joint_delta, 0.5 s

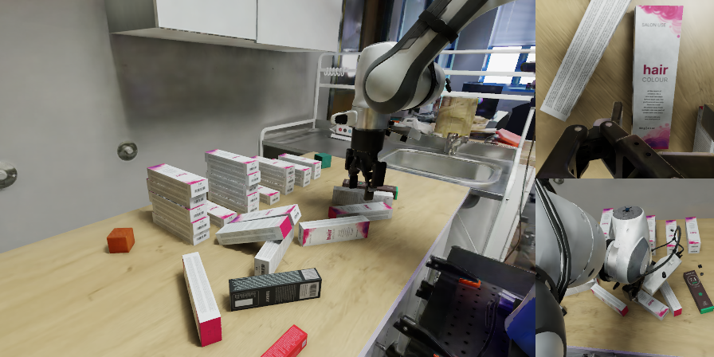R joints 1 -8 -16 -152 -5 145 -65, 403 -100 76, -1 0 -100, -81 58 1, 75. Camera 135 569 365, 62 -70 -35, -75 -66 2

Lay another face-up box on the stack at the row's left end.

R500496494494496506489501
